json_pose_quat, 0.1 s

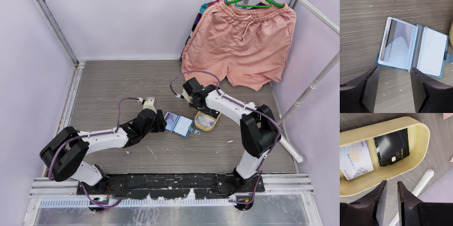R 338 -194 99, 45 -21 -87, 72 -49 49, 17. L 278 44 70, 72 -38 -58, -21 -92 34, 44. Camera -175 -11 949, 50 1 -87, -1 -100 -2
{"right": {"position": [0.338, -0.194, 0.099], "rotation": [0.206, 0.850, 0.460, 0.155], "gripper": 0.017}, "left": {"position": [0.278, 0.044, 0.070], "rotation": [0.202, 0.888, -0.023, 0.411], "gripper": 0.044}}

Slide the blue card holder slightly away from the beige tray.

{"right": {"position": [0.331, -0.187, 0.084], "rotation": [0.071, 0.860, 0.487, 0.134], "gripper": 0.022}, "left": {"position": [0.283, 0.035, 0.066], "rotation": [0.135, 0.914, -0.122, 0.362], "gripper": 0.059}}
